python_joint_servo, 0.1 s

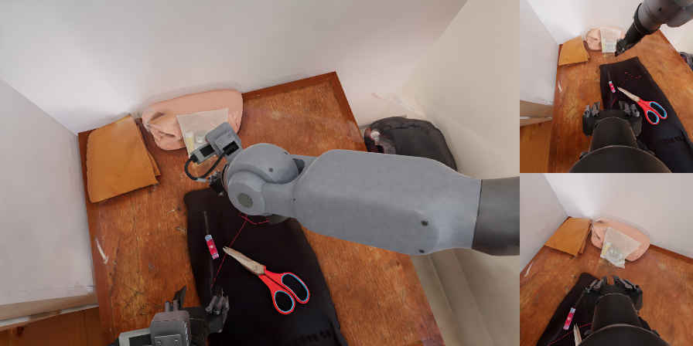R joints 4 73 -73 68 107 -29 30, 583 14 38, 39 19 -90, 42 -91 -1, 19. L joints 25 -42 55 -118 -97 15 -68, 360 103 82, 46 -8 -88, -18 -98 0, 59. Camera 356 -8 752, 27 -8 -96, -26 -96 0
right.servo_j([0.070, 1.279, -1.269, 1.186, 1.872, -0.512, 0.517])
right.gripper.move(0.019)
left.servo_j([0.434, -0.731, 0.958, -2.066, -1.688, 0.259, -1.185])
left.gripper.move(0.059)

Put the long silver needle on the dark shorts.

right.servo_j([0.080, 1.285, -1.290, 1.163, 1.832, -0.528, 0.447])
right.gripper.move(0.020)
left.gripper.move(0.060)
